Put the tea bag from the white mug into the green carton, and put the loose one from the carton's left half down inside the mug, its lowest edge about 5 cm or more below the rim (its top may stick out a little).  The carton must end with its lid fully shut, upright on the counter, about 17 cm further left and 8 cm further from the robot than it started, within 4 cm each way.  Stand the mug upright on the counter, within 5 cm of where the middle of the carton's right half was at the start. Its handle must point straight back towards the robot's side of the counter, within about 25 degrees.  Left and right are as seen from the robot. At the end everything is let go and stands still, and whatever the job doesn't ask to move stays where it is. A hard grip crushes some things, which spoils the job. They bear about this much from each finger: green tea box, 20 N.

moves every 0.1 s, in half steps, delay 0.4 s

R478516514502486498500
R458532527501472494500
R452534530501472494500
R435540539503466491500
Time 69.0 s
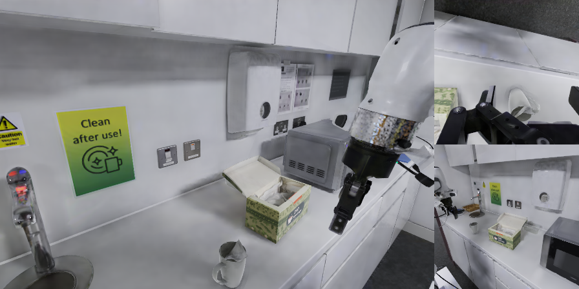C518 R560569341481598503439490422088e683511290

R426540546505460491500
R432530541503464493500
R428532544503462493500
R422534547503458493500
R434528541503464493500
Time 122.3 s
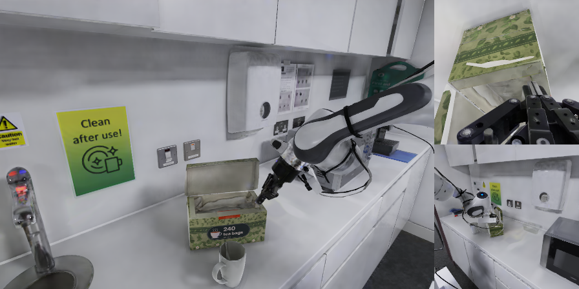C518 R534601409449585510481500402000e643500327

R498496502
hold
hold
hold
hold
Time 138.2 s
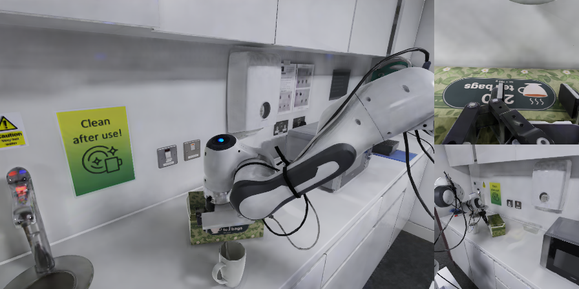C518 R502621401498595530401502484069e608516341

hold
hold
R501498494
R499498494
R499500494
R497500494
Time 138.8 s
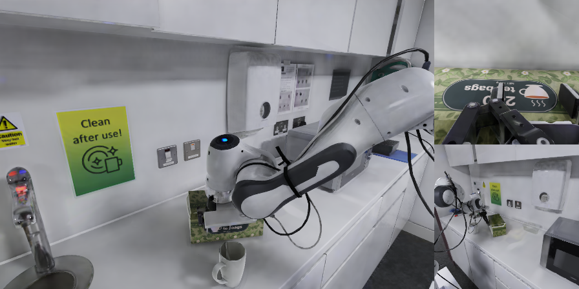C518 R503621403495596529402501482069e609516342

R497500494
R497500494
R499500496
hold
hold
hold
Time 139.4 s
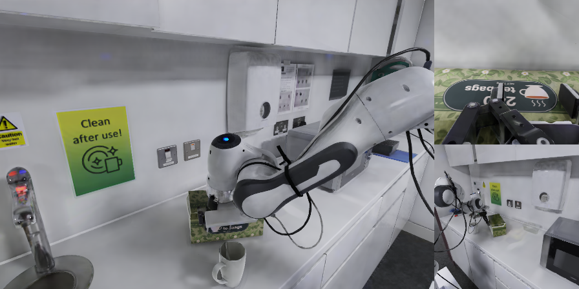C518 R503621402495596528402500482069e609516342

R504500514
R506500525
R506500523
R503500518
R504482485
R509464454
R514430437492504499500
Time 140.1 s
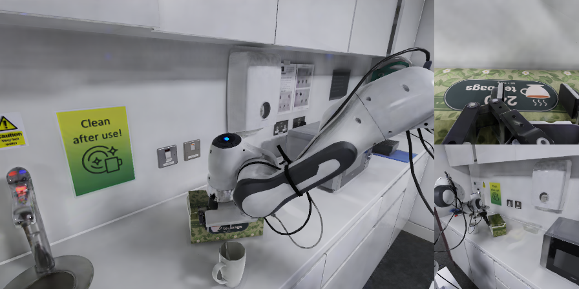C518 R503621403495596528402500483069e610516342

R525402425485510496500
R532388424479516495506
R534386424475518494506
R532418418475516494511
R527450417477514496506
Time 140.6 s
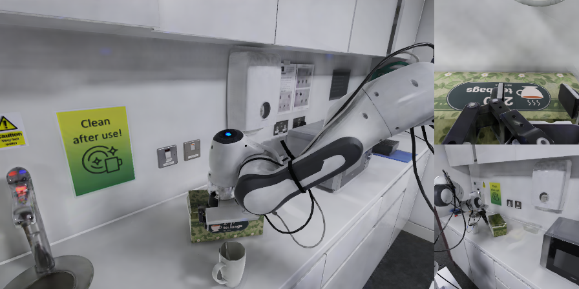C518 R503616399494596526401498483069e612514340

R522478422481512495500
R516496447487510494500
R517504455489510494507
R516504459491512495507
R516502459491512495505
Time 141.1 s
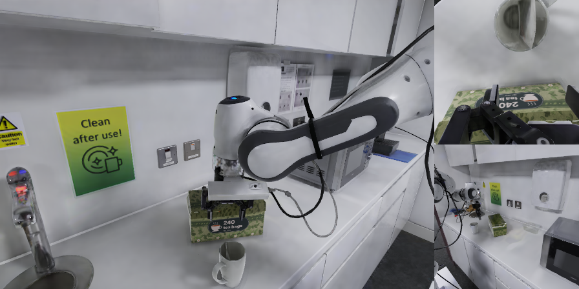C518 R508599383497599511400497493081e620508334

R516498461493510495500
R517496465495510497500
R515496469495510497500
R514498472495508497500
R514498473495508497500
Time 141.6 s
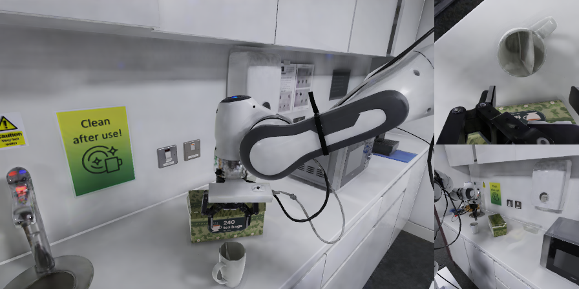C518 R510599375498600504400498496088e622507333

R512498476497508496500
R511498478497508496500
R510498484499508496500
R508498489499506496500
R507498493499506496500
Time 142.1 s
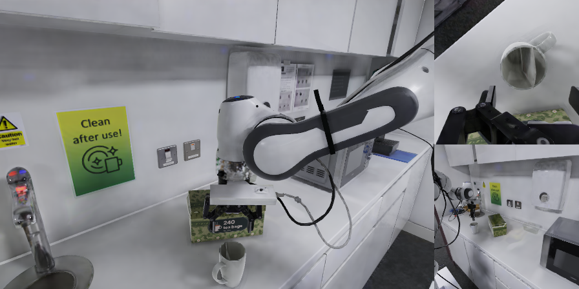C518 R511599370498600501400498498088e624506332

R507498493499506496500
R507496495499506496500
R505496495499506496500
R503496495
hold
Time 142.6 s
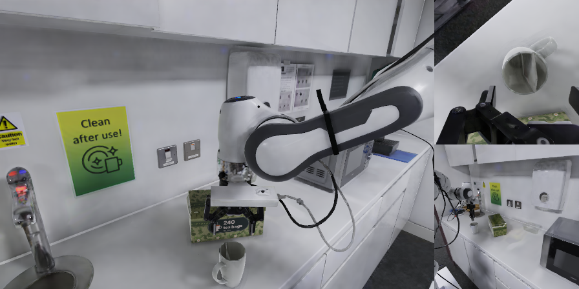C518 R512599368498600500400498499088e624506331

hold
R499498504
R499500506
R497500505
R496500503
